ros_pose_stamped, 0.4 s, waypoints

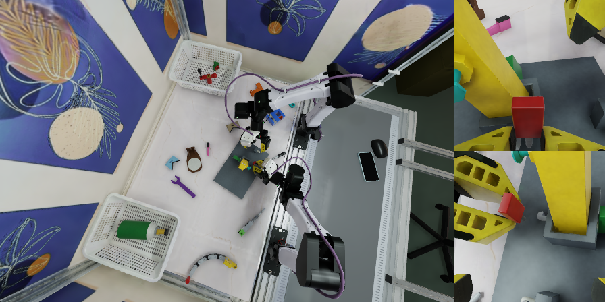R 234 -102 106, -22 72 -66, 93 -6 -36, 69. L 202 -33 77, 88 -31 -37, -34 -94 -4, 15. Camera 293 115 847, 8 -22 -97, -95 -31 -1
right_pose: {position: {x: 0.2337, y: -0.1017, z: 0.1064}, orientation: {x: -0.710, y: -0.571, z: -0.154, w: 0.381}}
right_gripper: {position: 0.0689}
left_pose: {position: {x: 0.2024, y: -0.0331, z: 0.0771}, orientation: {x: 0.811, y: -0.156, z: 0.558, w: 0.081}}
left_gripper: {position: 0.0151}

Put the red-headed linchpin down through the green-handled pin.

right_pose: {position: {x: 0.2557, y: -0.0923, z: 0.1122}, orientation: {x: -0.642, y: -0.624, z: -0.265, w: 0.359}}
right_gripper: {position: 0.0700}
left_pose: {position: {x: 0.2100, y: -0.0282, z: 0.0820}, orientation: {x: 0.794, y: -0.095, z: 0.592, w: 0.105}}
left_gripper: {position: 0.0000}
